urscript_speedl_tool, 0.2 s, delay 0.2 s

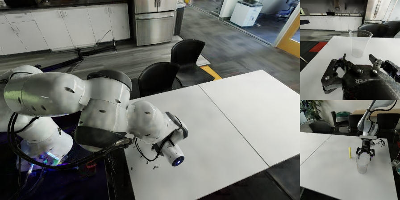R 23 801 552, -35 35 87, 93 1 37, 88. Camera 849, 1 72 69, 100 -1 0

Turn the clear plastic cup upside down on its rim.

speedl(in_tool([0.001, 0.000, 0.002, 0.00, 0.00, 0.00]), a=5)
rq_move(0)
